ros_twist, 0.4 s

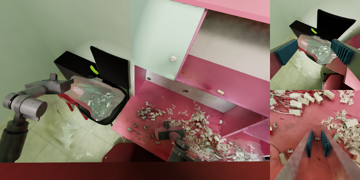R 300 -187 18, 49 5 -87, 10 -100 0, 18. L 468 373 291, 74 0 -67, 1 -100 1, 74. Base. Camera 60 -1 845, 54 -1 -84, -1 -100 0

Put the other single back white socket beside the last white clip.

right_twist: {linear: {x: 0.010, y: -0.005, z: 0.045}, angular: {x: 0.00, y: -0.01, z: 0.02}}
right_gripper: {position: 0.018}
left_twist: {linear: {x: 0.000, y: 0.000, z: 0.000}, angular: {x: 0.00, y: 0.00, z: 0.00}}
left_gripper: {position: 0.074}
cmd_vel: {linear: {x: 0.000, y: 0.000}, angular: {z: 0.000}}
